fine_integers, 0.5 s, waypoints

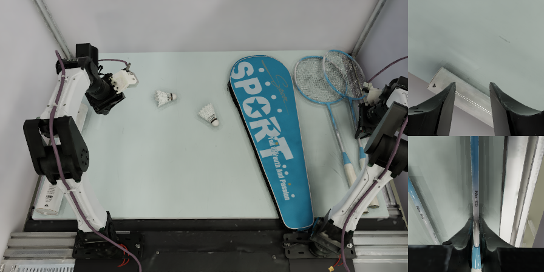R 366 -507 18, 28 8 -96, -7 -99 -10, 7. L 420 351 131, 32 -10 -94, -84 -50 -23, 42. Camera -183 3 947, 51 2 -86, 0 -100 -2
36644,-50749,1767,-30189,1247,-4290,675,41969,35103,13061,-26046,15313,-5137,4209

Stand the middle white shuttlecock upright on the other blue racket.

36643,-50750,1768,-30189,1238,-4291,0,45789,20631,13145,-19531,22218,-2765,4012
